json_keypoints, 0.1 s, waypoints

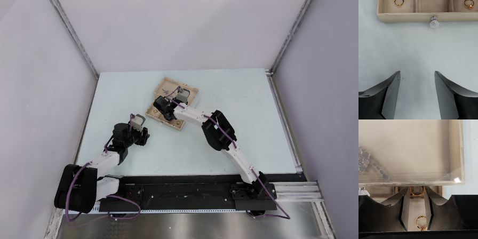R 432 14 45, 71 -37 -60, -47 -88 -2, 20. L 290 214 60, 76 -41 -50, -48 -88 0, 52. Camera -177 4 972, 51 2 -86, -1 -100 -3
{"right": {"points": [346.5, 58.1, 117.1, 441.5, 32.1, 45.6, 422.6, -3.7, 44.9]}, "left": {"points": [198.9, 263.5, 119.6, 273.1, 182.4, 59.6, 307.3, 245.4, 59.5]}}

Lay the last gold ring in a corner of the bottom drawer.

{"right": {"points": [349.3, 56.2, 111.6, 439.8, 21.2, 40.3, 430.4, 3.5, 40.0]}, "left": {"points": [200.0, 264.5, 120.2, 273.1, 182.7, 59.5, 307.9, 246.0, 59.2]}}
